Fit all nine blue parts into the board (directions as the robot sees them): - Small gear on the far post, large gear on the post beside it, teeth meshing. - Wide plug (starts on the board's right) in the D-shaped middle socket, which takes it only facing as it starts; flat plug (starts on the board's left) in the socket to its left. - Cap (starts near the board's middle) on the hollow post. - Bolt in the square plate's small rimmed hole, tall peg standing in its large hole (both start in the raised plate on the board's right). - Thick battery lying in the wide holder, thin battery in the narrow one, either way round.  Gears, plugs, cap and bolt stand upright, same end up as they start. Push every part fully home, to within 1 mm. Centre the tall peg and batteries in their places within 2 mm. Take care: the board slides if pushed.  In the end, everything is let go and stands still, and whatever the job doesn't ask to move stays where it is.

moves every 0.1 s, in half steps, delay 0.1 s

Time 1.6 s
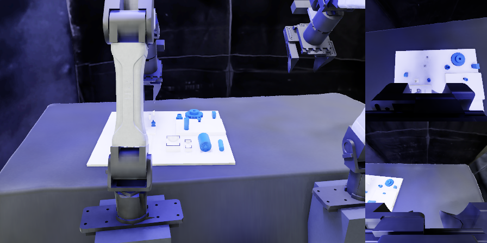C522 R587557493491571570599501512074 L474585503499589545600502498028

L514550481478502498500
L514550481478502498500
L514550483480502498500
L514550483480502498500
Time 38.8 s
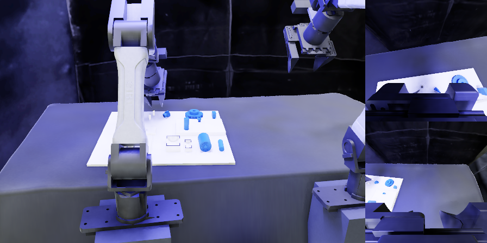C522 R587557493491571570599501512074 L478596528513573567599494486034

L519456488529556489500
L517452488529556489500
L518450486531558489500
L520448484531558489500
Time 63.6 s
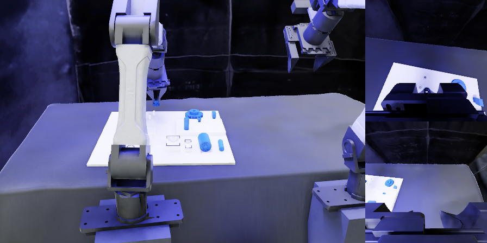C522 R587557493491571570599501512074 L478590521491577563598495520013

L482506538487488505490
L483508530488488503490
L482508518487488505490
L483508510487490505490
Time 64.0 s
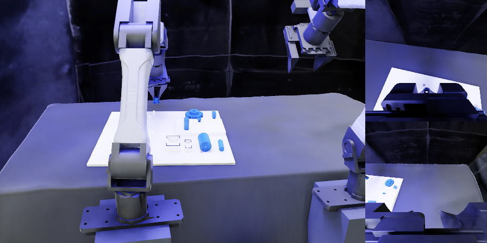C522 R587557493491571570599501512074 L478590529489578561597496522013

L482514502489490505490
L484518498490492503490
L484524496490492503490
L484524502492492503490
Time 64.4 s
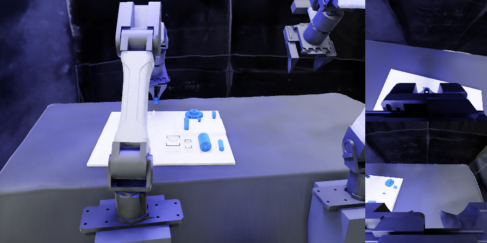C522 R587557493491571570599501512074 L477591531488580559597497523013

L483520504494492503490
L486514502496492504490
L486508500496492504490
L486502500498492504490
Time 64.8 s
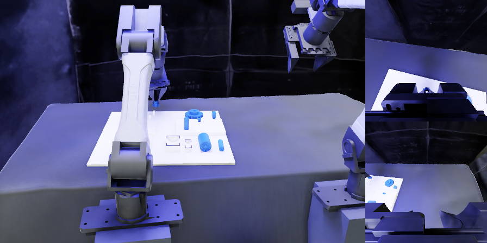C522 R587557493491571570599501512074 L477594532488581558597497524013

L486502500498492504490
L486502498496492504490
L486502498496494504490
L488502497498494504490
L491504495
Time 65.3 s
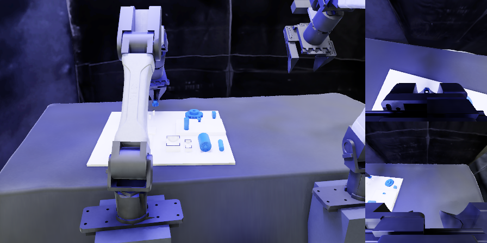C522 R587557493491571570599501512074 L476594532487581557597498526013

L494504495
L498504496
L500504498
hold
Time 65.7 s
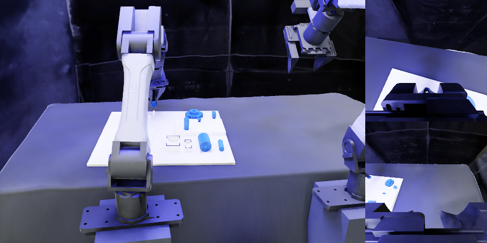C522 R587557493491571570599501512074 L475594532485581556596499527013

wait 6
L500508498498500500490
L498512498
L498518496496500500490
L498518496
L498520496494500499490
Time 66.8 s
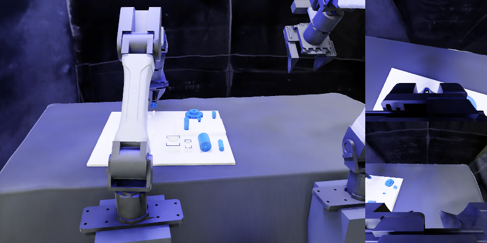C522 R587557493491571570599501512074 L475596532484582556596500528013

L498522496
L500516496
L500506498
hold
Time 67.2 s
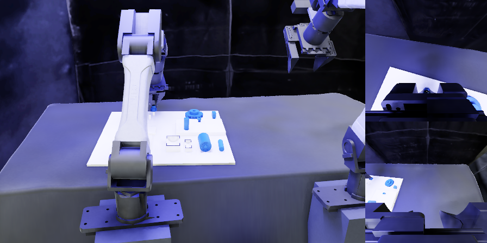C522 R587557493491571570599501512074 L475599531484583554596500528013

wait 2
L500506498
L500512498
L500518498
L500522498
L500520500
L502522500
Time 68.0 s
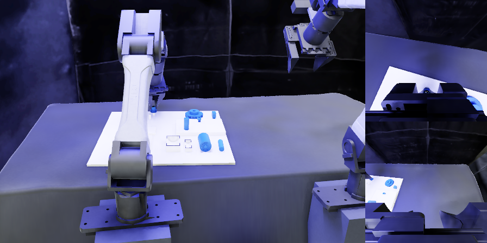C522 R587557493491571570599501512074 L475600531484583553596500528013

L500526500
L500524500
L500520500
L500516500
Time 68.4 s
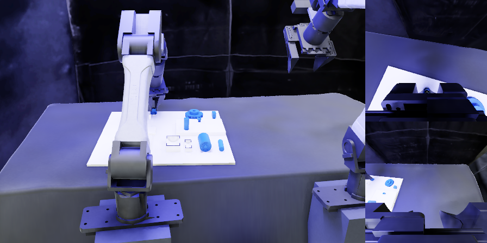C522 R587557493491571570599501512074 L475601531484583554596500528013

L500514500
L500512500
L500506500
L500504500
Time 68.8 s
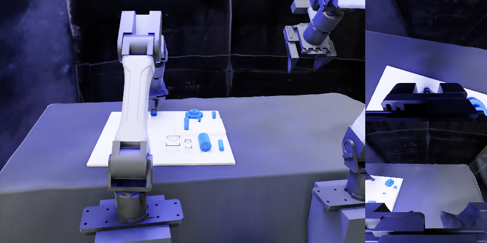C522 R587557493491571570599501512074 L475603531484583554596500528013

L500504500
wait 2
L500504498
L500504498
L500504498
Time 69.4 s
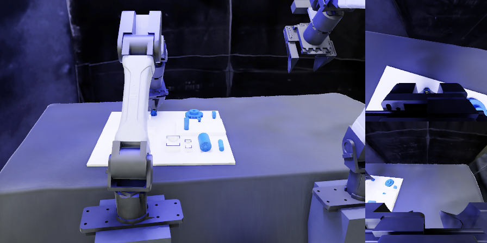C522 R587557493491571570599501512074 L475603531484583554596500528013

L500504496
L500504496
L500504496496502500518
L500504496496502500518
L500504496496502500517
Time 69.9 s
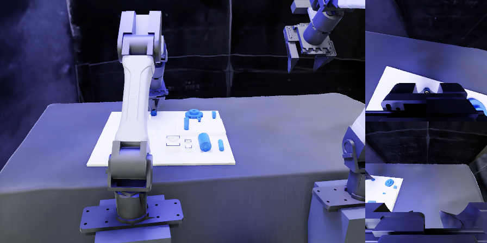C522 R587557493491571570599501512074 L475603531484583554596500528013

L502498496
L504488498
L504484500
L504484500
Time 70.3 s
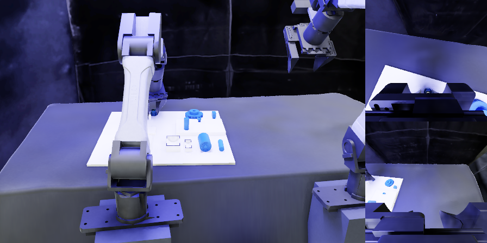C522 R587557493491571570599501512074 L474605531484584552596501528029

L504456504508500499500
L503428508514500500500
L503398510520500498500
L505370513526500499500
L504358517530500499500
L504362519530500499500
L519398494520502498500
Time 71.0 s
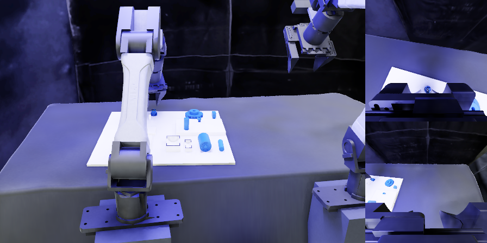C522 R587557493491571570599501512074 L474595531484580557596499528029

L536432470508506499500
L548452445500508498500
L564466429494510497500
L573470426492512497500
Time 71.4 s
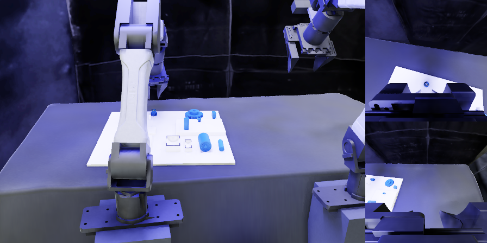C522 R587557493491571570599501512074 L477589526486580558597498526029

L552466449498508498500
L548464451498504496500
L548466445498504496500
L558468430494504495500
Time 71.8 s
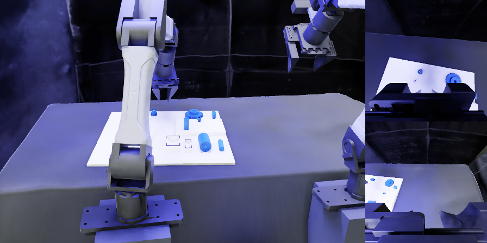C522 R587557493491571570599501512074 L485590517489584553598501519029

L550468447
L552468447499502494500
L551470443499502494500
L556474430494502495500
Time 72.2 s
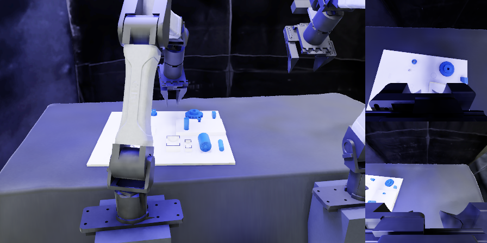C522 R587557493491571570599501512074 L492590508492587548599501515029

L548470447
L550472447499502494500
L549474443497502494500
L554476428494502495500
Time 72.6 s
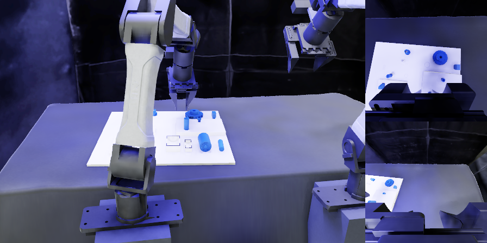C522 R587557493491571570599501512074 L500590499494590543599502510029

L548474447499502494500
L551474443497502494500
L549476441497500494500
L556478430493502493500
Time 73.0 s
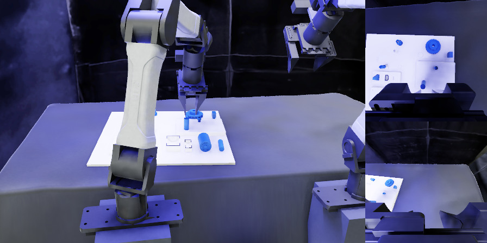C522 R587557493491571570599501512074 L507590490495592538600503505029

L547478443497500494500
L549478443497500494500
L549480439495500493500
L556480428493502493500
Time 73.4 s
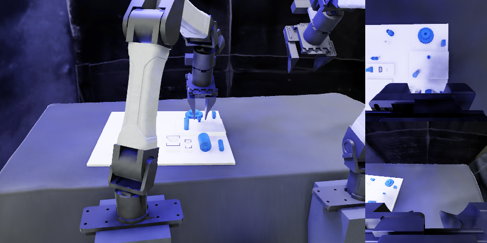C522 R587557493491571570599501512074 L513590481496594532600504502029

L549480443495500491500
L544484447495500491500
L539486454497498492500
L537488454497498492500
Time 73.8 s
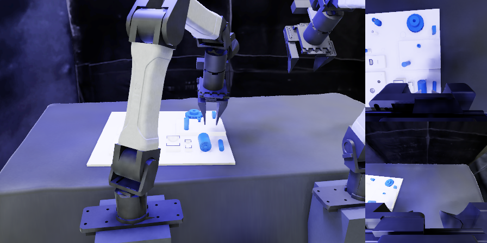C522 R587557493491571570599501512074 L520591472497596527600504497029

L539486454497500492500
L536484462499498490500
L527488477501496490500
L520494486503496490500
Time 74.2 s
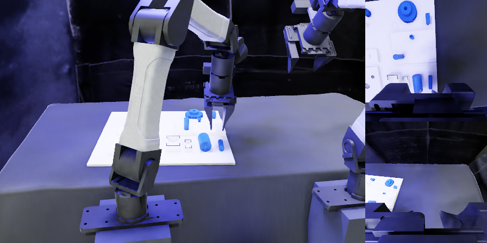C522 R587557493491571570599501512074 L524592467497597523600504495029

L517496494505496491500
L518498498507496491500
L522498502507496489500
L525500507509496489500
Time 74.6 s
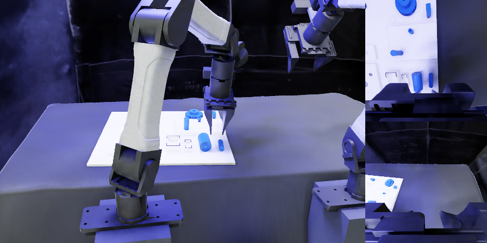C522 R587557493491571570599501512074 L523595464496598520600505495029

L527498511511496487500
L529494513511496487500
L529492513511496487500
L529490513511496487500
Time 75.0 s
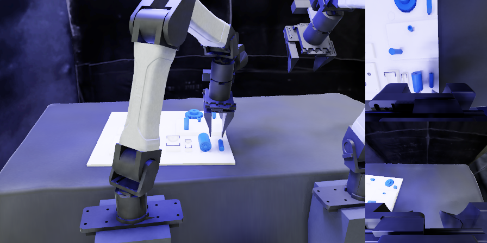C522 R587557493491571570599501512074 L523596463496598519600505495029

L529488513511496487500
L527488513511496489500
L523488511509498489500
L515488510507498493500
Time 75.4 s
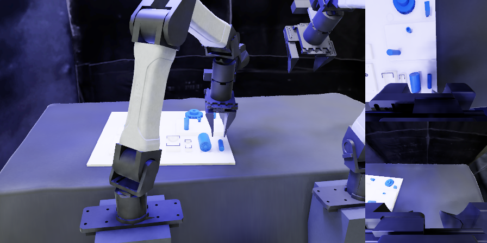C522 R587557493491571570599501512074 L525596464498598521600503496029

L507490507505498494500
L504492504
L502494502
hold
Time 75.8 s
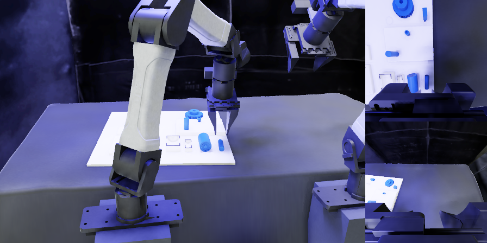C522 R587557493491571570599501512074 L526595465501597524600500497029

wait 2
L498512502
L497526506
L497526506
L497534506
L497538508
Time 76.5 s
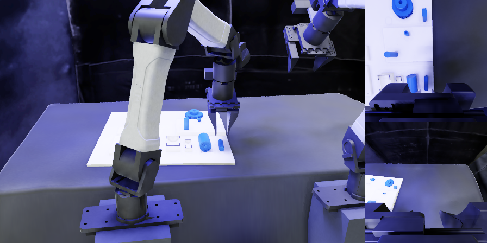C522 R587557493491571570599501512074 L527596465501597525600499497029

L495542508
L493542505
L494544503496502504500
L494548503495502506500
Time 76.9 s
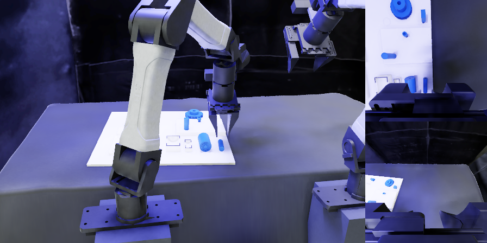C522 R587557493491571570599501512074 L528597466503596527600498497029

L492550501493502505500
L492552503493502507500
L492548501493502507500
L490544501493502507500
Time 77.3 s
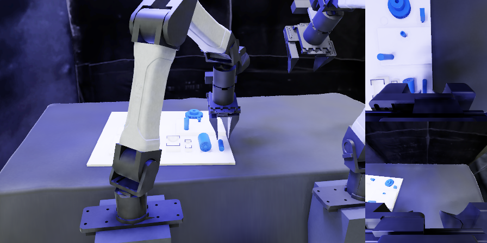C522 R587557493491571570599501512074 L528600467503596527600497497029

L488538499493502507500
L488536499493502507500
L486536496491502507500
L486536496491502507500
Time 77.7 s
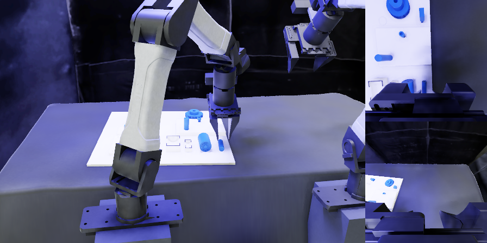C522 R587557493491571570599501512074 L529601467504596528600497497029

L487530494491502507500
L490516497496502504500
L496504502
hold
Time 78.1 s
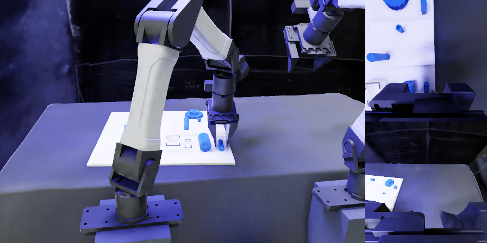C522 R587557493491571570599501512074 L527605467501597524600500497029

hold
hold
hold
hold
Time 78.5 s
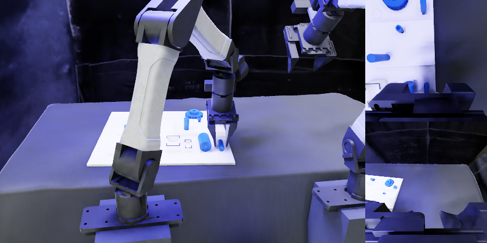C522 R587557493491571570599501512074 L527605467501597524600500496029

L500498500500498500471
L500498500500498500471
L500498500500500500485
L500498500500500500490
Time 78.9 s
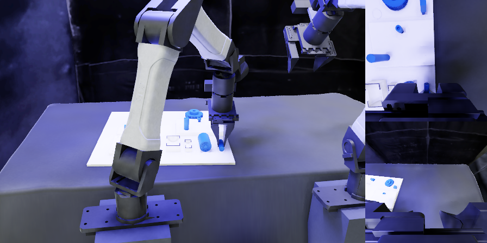C522 R587557493491571570599501512074 L527605467501597524600500496011

L500498500500498500490
L500498500500498500490
L504472504507500495490
L507446509513500491490
L509420513522500486490
L512394515528500481490
L511394513526498481490
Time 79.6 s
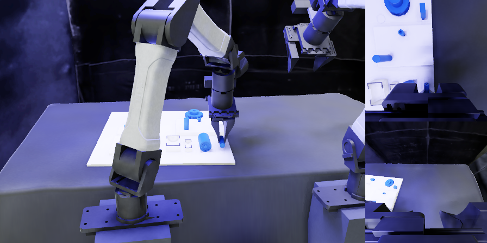C522 R587557493491571570599501512074 L527601468504596528600497496011

L507410509522498484490
L484450502505498492490
L464474498492498499490
L434488493477498506490
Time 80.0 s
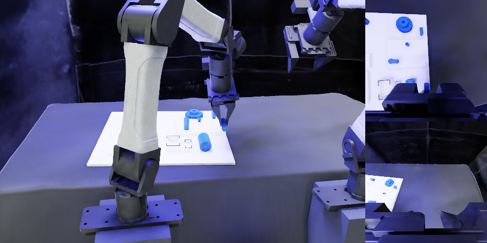C522 R587557493491571570599501512074 L528590470511593536599490497011

L417494487467498508490
L435492485471502509490
L436502481467504510490
L437506473463506510490
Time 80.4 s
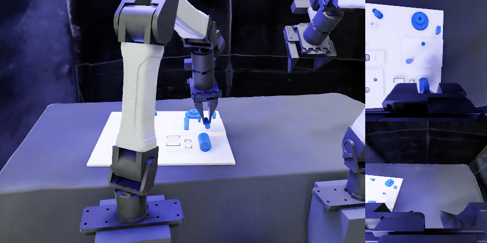C522 R587557493491571570599501512074 L516590471507596526600492503011

L441506473463506510490
L448512478469506507490
L464514480477506506490
L478516481481506504490
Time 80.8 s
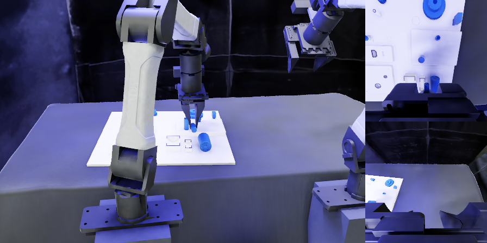C522 R587557493491571570599501512074 L507593469503599513600496504011

L483516486486506502490
L489512489488504503490
L491512489492504503490
L495512487492504503490
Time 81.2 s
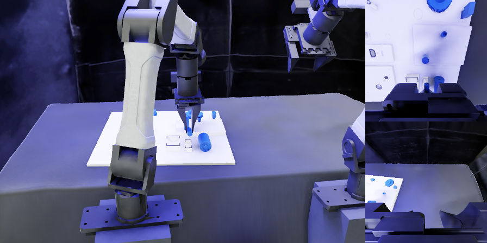C522 R587557493491571570599501512074 L504596469502600507600498503011

L497516488494504501490
L497522488494504501490
L497526490494502501490
L500522496
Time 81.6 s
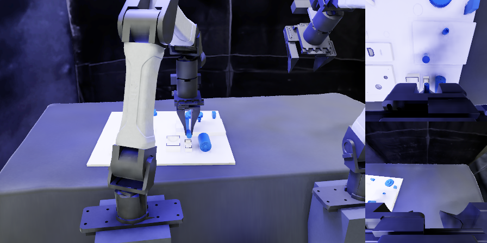C522 R587557493491571570599501512074 L504597467502600505600498502011

L502516500
L502510502
L502508500
L500508500
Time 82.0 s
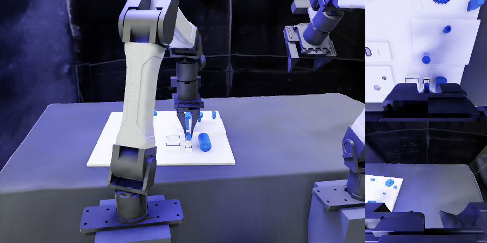C522 R587557493491571570599501512074 L504598467501600504600498502011

L500508498
L500508498
L500506498
hold
hold
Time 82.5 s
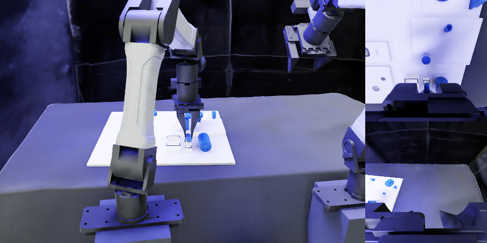C522 R587557493491571570599501512074 L504599467501600504600498502011

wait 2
L502504498498502502490
L502508496
L502512496496502502490
L500512496496500502490
L498514496494500501490
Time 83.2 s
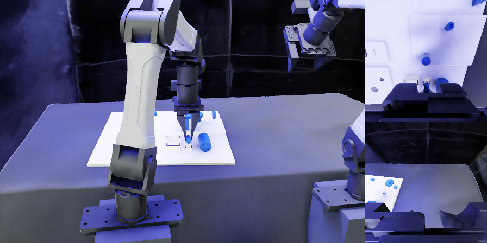C522 R587557493491571570599501512074 L504601467501600502600499502011

L500514496494500503490
L502510502498500502490
L503504510
L502496516506500501490
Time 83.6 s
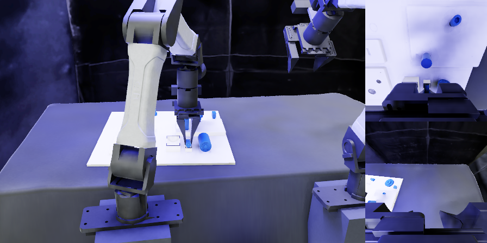C522 R587557493491571570599501512074 L504603466500600499600500501011

L504496523508500499490
L504496523508500499490
L504496521508500501490
L504494517506500501490
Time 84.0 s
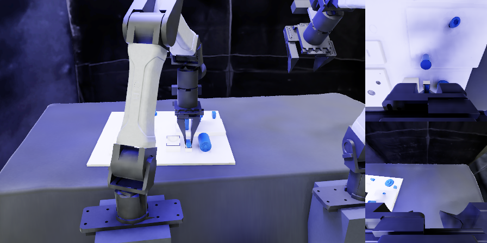C522 R587557493491571570599501512074 L504604467500600500600500501011

L502494516
L502496516514500500490
L502498516524500501490
L502502514532500502490
L502502516538498500490
L502504514538498502490
